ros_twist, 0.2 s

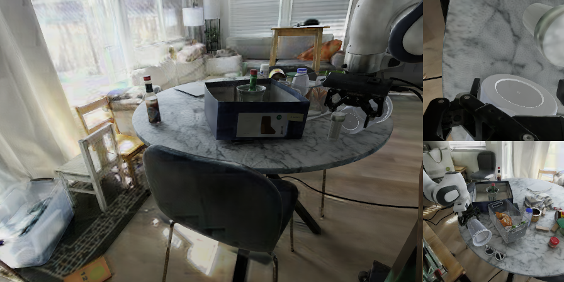R 353 -142 38, 0 -14 -99, 100 -7 1, 87. Camera 258 610 336, 58 -66 -47, -77 -64 -5

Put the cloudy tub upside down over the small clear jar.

twist: {linear: {x: 0.001, y: -0.017, z: 0.001}, angular: {x: -0.01, y: 0.02, z: -0.29}}
gripper: {position: 0.088}
